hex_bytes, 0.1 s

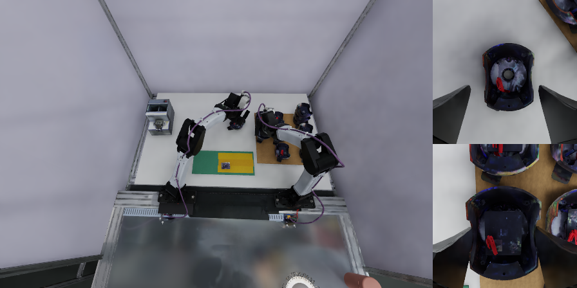R 257 911 565, 4 77 64, 100 -1 -6, 75. L 97 882 651, 45 74 51, 74 1 -67, 86. Camera 966, -3 88 47, 100 3 0

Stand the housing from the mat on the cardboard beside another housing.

7E57FC8227F17E37EE450800800800800800800014
